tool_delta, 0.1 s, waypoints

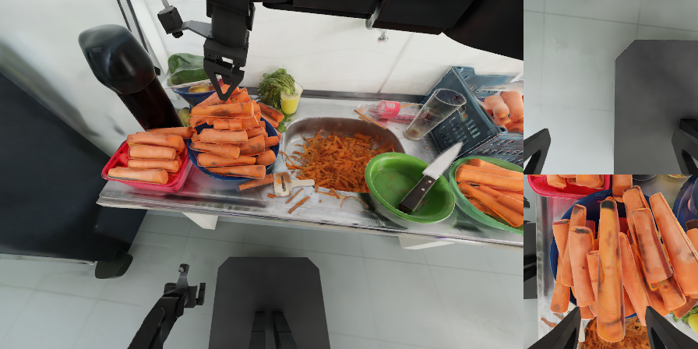R -80 210 341, -26 97 2, 3 -1 100, 53. L -291 801 -52, 0 97 26, 100 0 0, 99. Base. Camera 477, -1 86 51, 100 1 0

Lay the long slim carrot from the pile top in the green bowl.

R496498531502499500501 L500500500500500500500 B500499499
